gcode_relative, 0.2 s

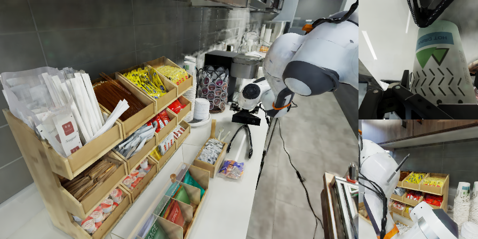R 529 -473 68, 16 -74 -65, 98 22 0, 88. Camera 362 608 571, 42 -77 -48, -87 -49 3

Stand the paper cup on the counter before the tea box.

G91 G1 X0.1 Y0.5 Z-0.1 A0.2 B-0.1 C0.1 S81.3
